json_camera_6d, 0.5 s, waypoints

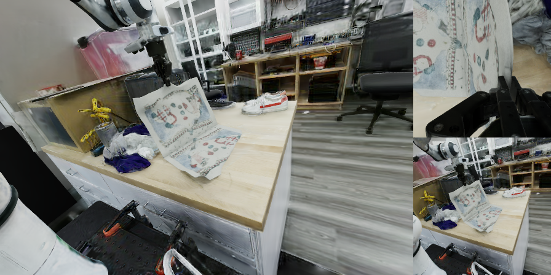R -175 -240 739, 21 86 47, -67 -22 71, 9. Camera 381, -21 -86 -47
{"arm": {"position": [-0.175, -0.240, 0.739], "rotation": [-0.713, 0.465, -0.525, -0.668, -0.222, 0.710], "gripper": 0.009}}

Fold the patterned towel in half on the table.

{"arm": {"position": [-0.169, -0.239, 0.732], "rotation": [-0.713, 0.464, -0.526, -0.669, -0.224, 0.709], "gripper": 0.000}}
